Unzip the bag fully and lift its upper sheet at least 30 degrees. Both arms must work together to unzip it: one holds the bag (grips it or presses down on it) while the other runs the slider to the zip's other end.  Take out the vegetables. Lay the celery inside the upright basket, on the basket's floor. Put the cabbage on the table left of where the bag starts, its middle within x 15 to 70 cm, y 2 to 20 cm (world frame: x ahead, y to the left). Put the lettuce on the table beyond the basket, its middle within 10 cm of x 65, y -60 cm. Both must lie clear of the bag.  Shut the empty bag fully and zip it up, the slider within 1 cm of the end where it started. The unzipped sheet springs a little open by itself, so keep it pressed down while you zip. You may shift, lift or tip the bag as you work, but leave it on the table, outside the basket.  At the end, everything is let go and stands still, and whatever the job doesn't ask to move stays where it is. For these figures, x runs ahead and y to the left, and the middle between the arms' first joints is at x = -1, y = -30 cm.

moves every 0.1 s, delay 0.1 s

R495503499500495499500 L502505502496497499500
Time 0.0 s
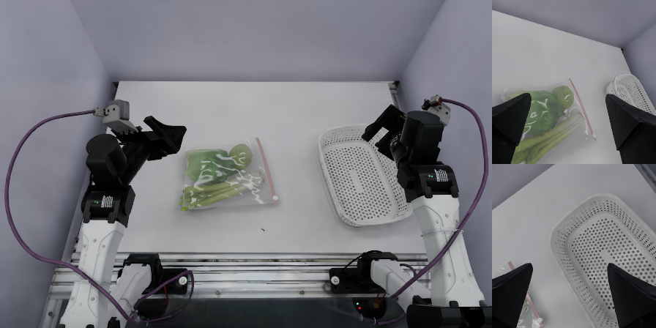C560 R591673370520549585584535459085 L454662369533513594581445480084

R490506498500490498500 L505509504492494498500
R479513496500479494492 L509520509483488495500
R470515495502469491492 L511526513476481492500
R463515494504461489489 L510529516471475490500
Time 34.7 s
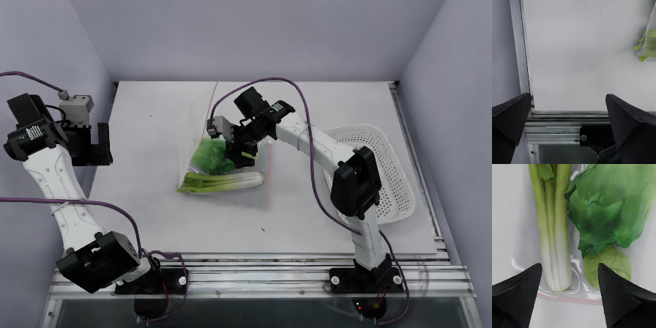C560 R493714377441581501497497600063 L404677356499582557600500502084

R506531491496497495500
R507521489496497496500
R507516488496497496500
R509516486495497495500
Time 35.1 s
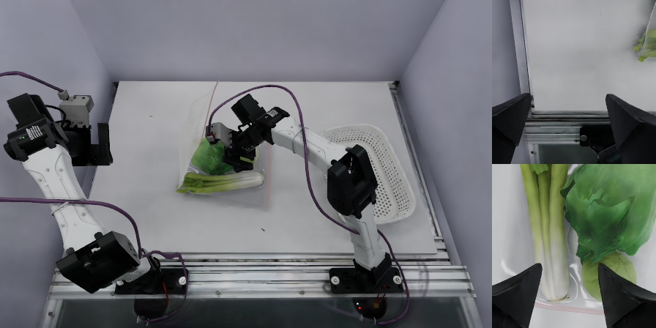C560 R492719378442581502496495600063 L404677356499582557600500502084

R510517484494497495500
R510517484493497495500
R509515485494497496500
R507510488495498497500
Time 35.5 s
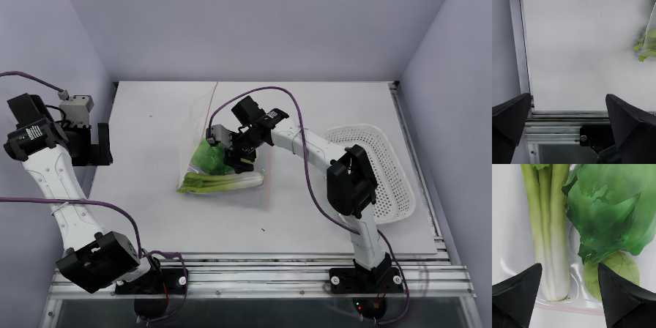C560 R494722377444583500495497600063 L404677356499582557600500502084

R504506490496498498500
R502502493497499499500
R499499496
R499498498
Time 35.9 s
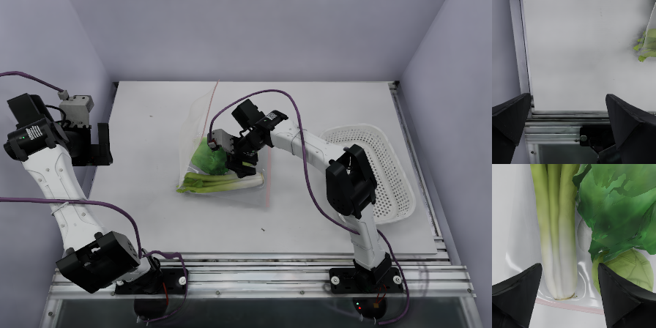C560 R495724375446584497494500600063 L404677356499582557600500502084

R499498500
R498498501
R498498502
R499498502
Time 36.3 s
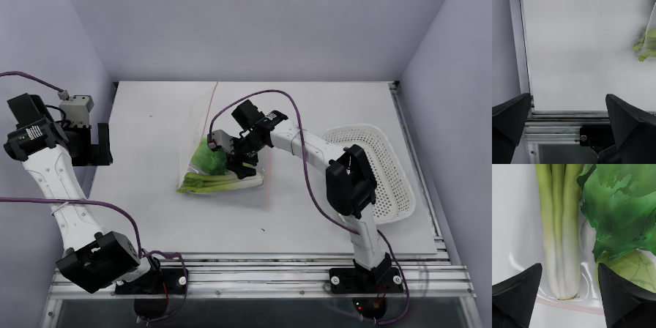C560 R495724374446584496493501600063 L404677356499582557600500502084

R499498502
R499498502
R499498502
R499498502
R499498502
R499498502
R499498502
R499498502
R499498502
R501503499500499501500
R504508496
R508518491500496501500
R512527484500495500500
R511527486501495500500
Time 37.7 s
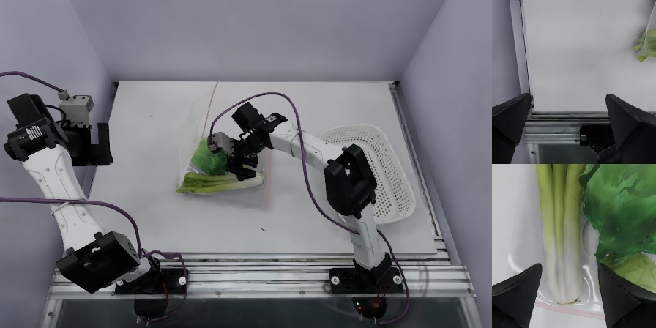C560 R496730372447585492492504600063 L404677356499582557600500502084

R506519492503496502500
R500511500505497504500
R498512502505497505500
R499511501504498504500
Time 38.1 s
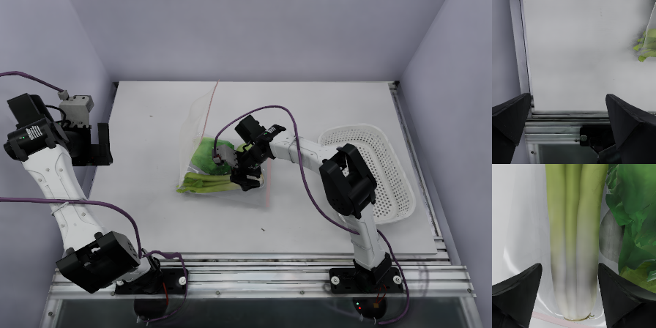C560 R498738370448585491490504599063 L404677356499582557600500502084

R500512500503498503500
R501508499502498502500
R502506498
R503505497
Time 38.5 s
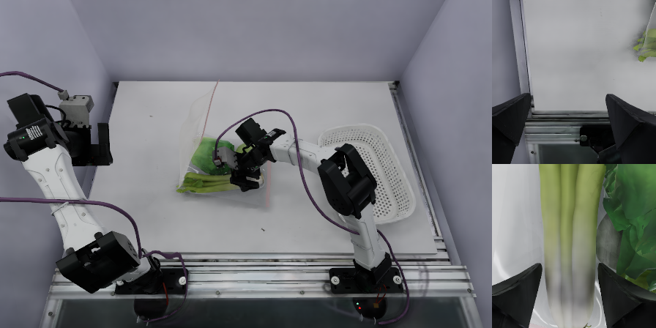C560 R497740371445583493489501599063 L404677356499582557600500502084

R504505496
R505506495500499499460
R505506495500499499460
R504504495500499499460
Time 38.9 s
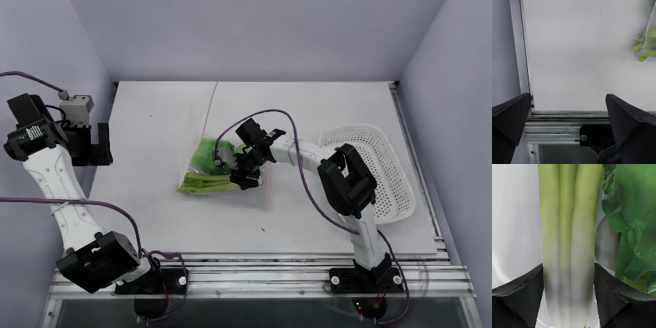C560 R497740371445583493489500599049 L404677356499582557600500502084

R504502497500499499460
R504501497500500499460
R504501497499500499460
R504501497
